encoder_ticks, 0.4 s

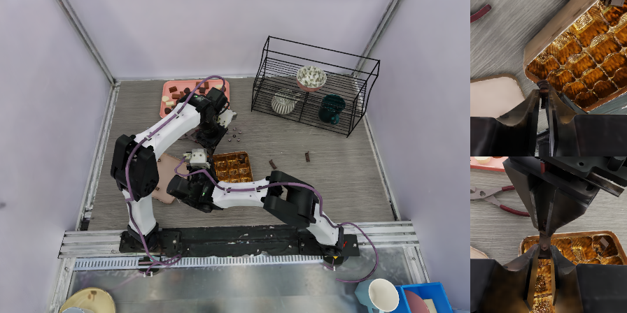R joints 76 125 85 -10 75 38, 269 109 110, 98 -8 -20, -4 -99 17, 14. L joints -32 111 95 -66 5 3, 307 103 120, 8 -16 -98, -58 -81 8, 12. Camera -133 0 939, 45 2 -89, 2 -100 -1
2909,3465,3019,1940,2906,2479,14,1687,3309,3134,1296,2108,2085,12

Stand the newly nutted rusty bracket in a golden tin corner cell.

2909,3465,3019,1939,2906,2479,0,1655,3315,3128,1282,2111,2333,0
